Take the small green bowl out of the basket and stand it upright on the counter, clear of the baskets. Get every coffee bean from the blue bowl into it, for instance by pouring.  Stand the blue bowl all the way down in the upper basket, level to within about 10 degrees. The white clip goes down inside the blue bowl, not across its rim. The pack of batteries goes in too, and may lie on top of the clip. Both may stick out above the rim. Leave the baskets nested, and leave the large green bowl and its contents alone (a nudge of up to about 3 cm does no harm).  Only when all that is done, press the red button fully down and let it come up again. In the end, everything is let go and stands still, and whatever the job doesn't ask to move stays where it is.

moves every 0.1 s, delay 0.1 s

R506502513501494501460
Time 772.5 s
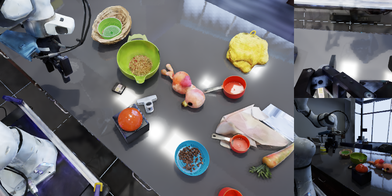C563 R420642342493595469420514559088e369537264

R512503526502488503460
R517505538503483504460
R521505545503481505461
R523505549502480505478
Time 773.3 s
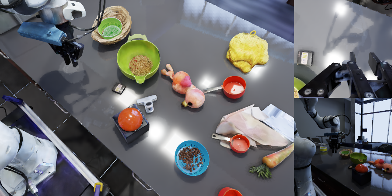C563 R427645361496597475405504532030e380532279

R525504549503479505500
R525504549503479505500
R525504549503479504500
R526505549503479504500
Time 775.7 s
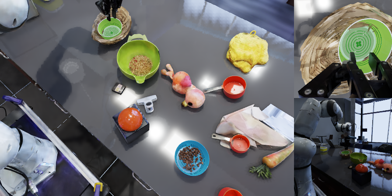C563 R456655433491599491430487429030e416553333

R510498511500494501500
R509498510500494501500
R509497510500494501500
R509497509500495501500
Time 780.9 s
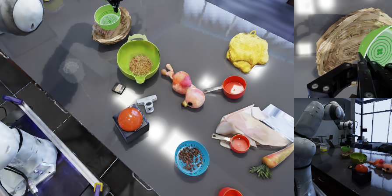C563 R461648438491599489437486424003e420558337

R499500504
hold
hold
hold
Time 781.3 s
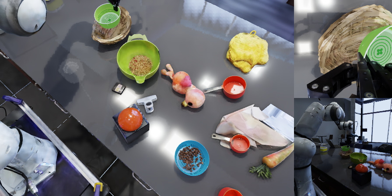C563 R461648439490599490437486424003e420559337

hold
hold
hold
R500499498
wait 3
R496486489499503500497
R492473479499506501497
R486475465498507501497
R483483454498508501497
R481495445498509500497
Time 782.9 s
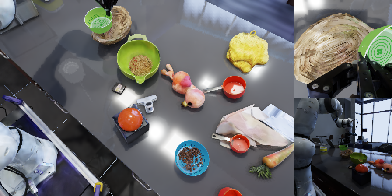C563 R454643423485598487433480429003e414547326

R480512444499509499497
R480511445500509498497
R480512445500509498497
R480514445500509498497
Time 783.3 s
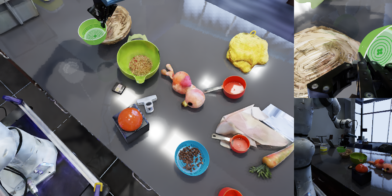C563 R449646409482597486429478433003e409541317

R480514446499509499497
R482520450499510499497
R483526453499510499497
R485529457500510498497
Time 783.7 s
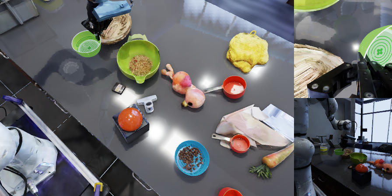C563 R444651395480597485426475438003e404537310

R489535466500509498497
R493535476500508498497
R496532484500507498497
R498528489500506498497
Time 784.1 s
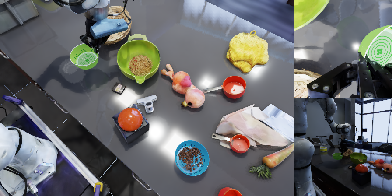C563 R441661387479597486423474442003e403536307

R499523493500506499497
R501522496500505499497
R502520497500504499497
R502519498500504499497
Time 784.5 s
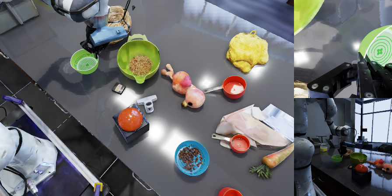C563 R441666385478597486421474444003e404536308

R502518498500503499497
R502517497500503499497
R502517497500503498497
R502516497500503498497
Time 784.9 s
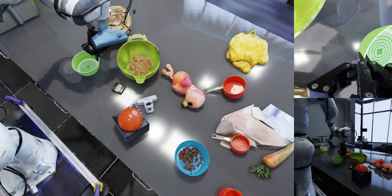C563 R441670385478596486421474445003e405537310

R502513497500503498497
R502510497500503498497
R502507497500503498497
R502506497500503498497
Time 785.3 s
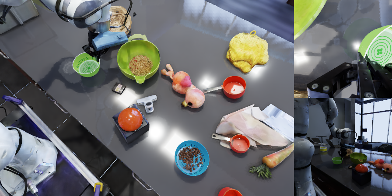C563 R441672386478596486421474445003e406538311

R502506496500503498497
R502506496500503498497
R501505496
R501504497
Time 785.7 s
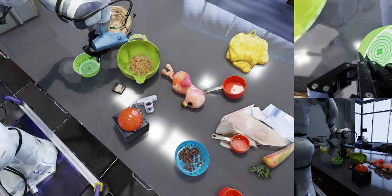C563 R441673385478597487420475446003e406538311

R500502498
hold
hold
hold
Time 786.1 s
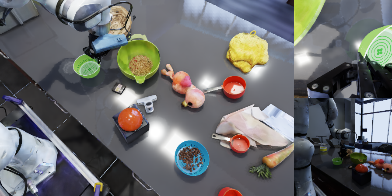C563 R441674385479597487419475447003e406538311

hold
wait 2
R502499499
R502499499
R501499499500499500523
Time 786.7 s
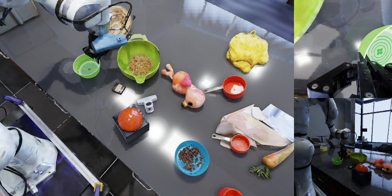C563 R441674385479597487419475447003e406538311

R501499500500500500523
R500499500500500500522
R500499500500500500509
hold
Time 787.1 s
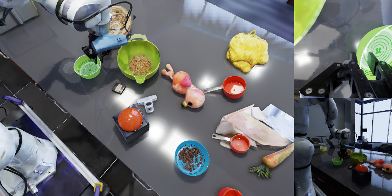C563 R441674385479597487419475447026e406538311

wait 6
R504478503
R508458505
R511438503501499501508
R511427499502498502508
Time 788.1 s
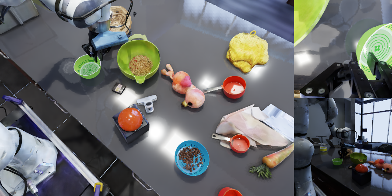C563 R442669386479597487419475447026e405537309

R517438488503497502508
R521455478503496503500
R524471472503496504500
R527486469503496505500
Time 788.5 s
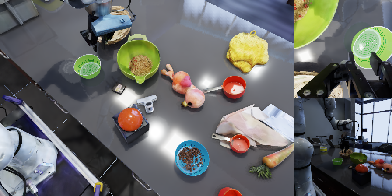C563 R448650383480597489419477446034e400534302

R529494468503496506500
R528498469504496506500
R529499468504496505500
R528499469504496505500
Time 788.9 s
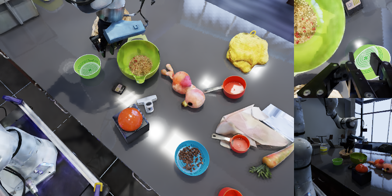C563 R459648373477597490421476444034e400533299

R527500469503496505500
R528501469503496505500
R529501469503496504500
R530502470503496504500
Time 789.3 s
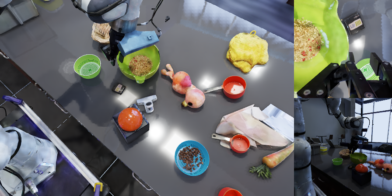C563 R469648363475597492422475442034e402533297

R532502470503495504500
R534503470503495505500
R535504471502495505500
R537505471502495505500
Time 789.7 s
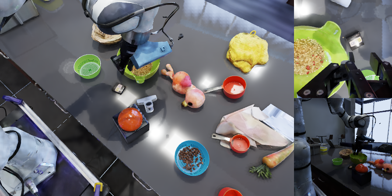C563 R478648353474596495424476440034e404534295

R538507472502495505500
R538507472502495505500
R538507472502496505500
R539507471502496505500
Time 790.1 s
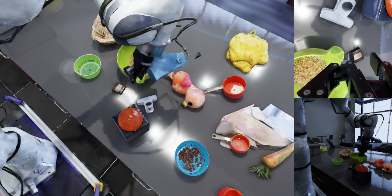C563 R488648343472596496425476438034e408535296

R538506471502495505500
R538506471502495504500
R539507470502495504500
R538507471502495504500
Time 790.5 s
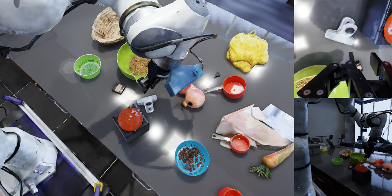C563 R499649333471596498427476436034e415537296

R539507470502495505500
R539507470503495505500
R539507471503495505500
R540508471503495505500
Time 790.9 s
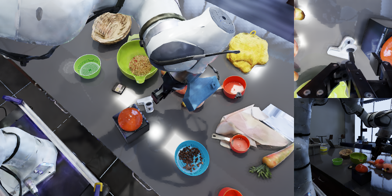C563 R509649323469595499428476435034e422540297

R540508472503496505500
R540508473504496505500
R540508473504496505500
R541508473505496504500
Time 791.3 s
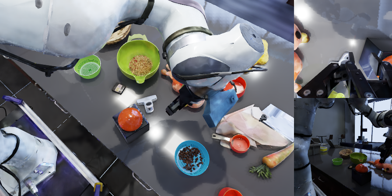C563 R519649313467594499430475433034e430544297

R540508475505496504500
R541508476505496504500
R541509476506496505500
R541509477506496504500
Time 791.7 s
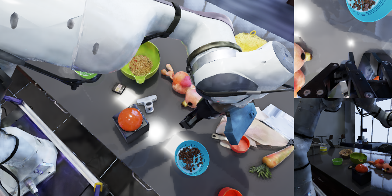C563 R529650302465594499432474431034e439550296

R541513478506496504500
R539516481507496504500
R535517486507496504500
R531517490506496504500
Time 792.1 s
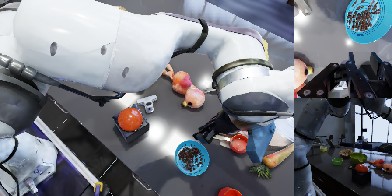C563 R539651293463593500434473430034e448558293

R523515498506497503500
R518517504506497502500
R513517507506497502500
R510517508506496502500
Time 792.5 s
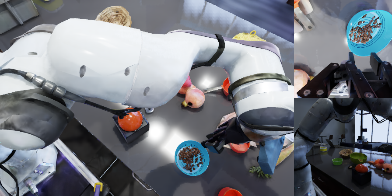C563 R545654288461592501435473429034e455566291

R509517508506497502500
R508517508506497502500
R508516508506497502500
R507516508506497502500
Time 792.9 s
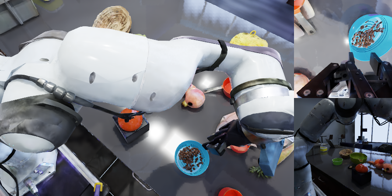C563 R546657288460592501436473428034e457569291

R507516508506497502500
R506513509506497501500
R506511510506497501500
R505508511506498501500
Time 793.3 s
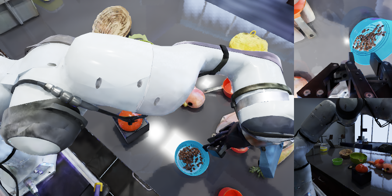C563 R547659287460592501436473428034e458571291

R505507511505498501500
R504507511505498501500
R504508511505498501500
R504508508504498501500
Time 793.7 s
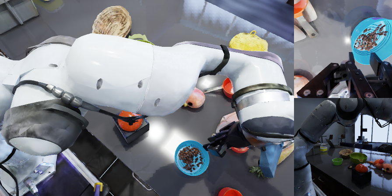C563 R548659288460592502437474427034e459572290

R503506505502499501500
R502503501
hold
R500498498
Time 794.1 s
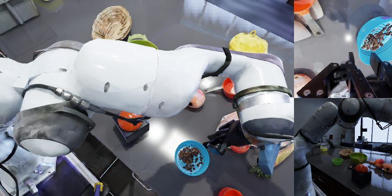C563 R548662290459591504438475426034e460574291

R499497499
R498498500
R498499500
R498499501
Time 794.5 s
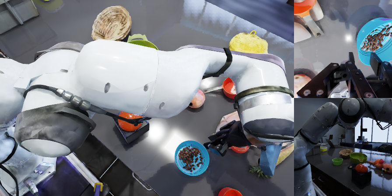C563 R549662289459591504438475426034e460575291

R498499501
R498499501
R498499501
R498499501
R493513500
R487527500
R485534499
R485533501
R486526502
R489516503
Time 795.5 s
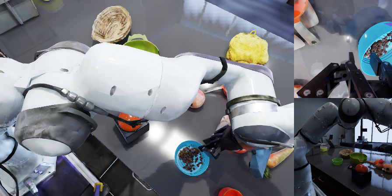C563 R546671289457590504438474426034e460575291

R491509503
R494503503501499498466
R495500503501499498466
R497499503501499498468
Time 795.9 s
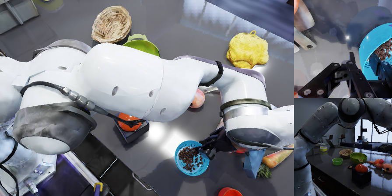C563 R544674289457590504438474426023e460574291

R497499503501499498485
R498500503
R498501503
R498500503
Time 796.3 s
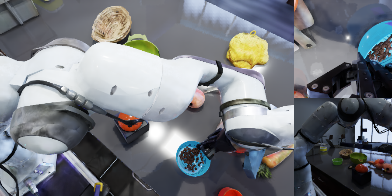C563 R544674289458591504438475426004e459573291

R498500503
R498500502
hold
hold
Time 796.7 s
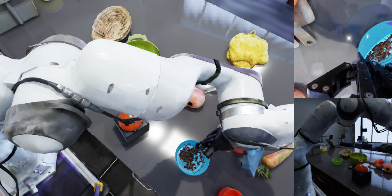C563 R543674290459591505438476425004e458571291

R501488499
R502475498
R502462498
R501453498
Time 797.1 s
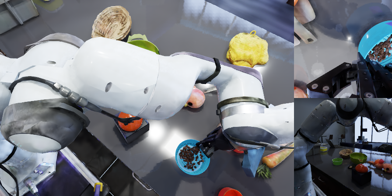C563 R543672290459591505438477425004e458570291

R501462497
R502476496
R502489495
R502498494498500502496
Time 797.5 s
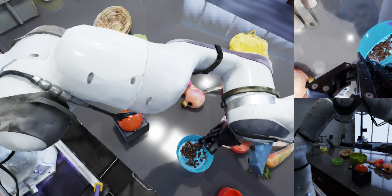C563 R543661291460592506438478425004e455566291

R503500494497500502496
R505500494
R506501494
R505502496
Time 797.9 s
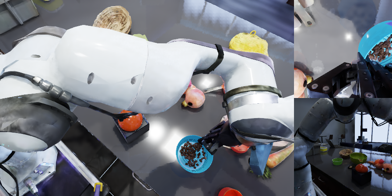C563 R542661290459591505439476425004e455567291

R503502498
hold
hold
R499498501
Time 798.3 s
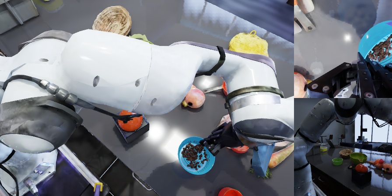C563 R544662289458591504438475425004e457569291

R499498501
R499498501
R499499501
R499499501
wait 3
R496479504499504498496
R493459506498507496496
R482444515497511493496
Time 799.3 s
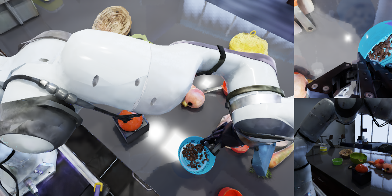C563 R544660289459591504437475427004e456567291

R470437523496513492496
R459448530496512492496
R453463532496511492496
R453477529497510493496
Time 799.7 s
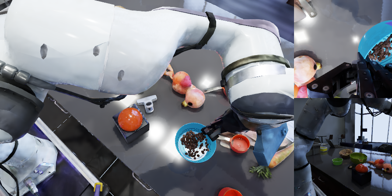C563 R540642295466594505426477436004e446556292

R452488528497509494496
R453494527497509494496
R454496527497509494496
R454497528498508493496
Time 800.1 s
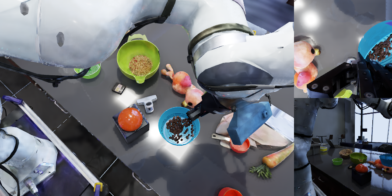C563 R529636304471596504419478445004e431544293

R454497529498508493496
R454497529498508493496
R454497529498508493496
R454497529498507493496
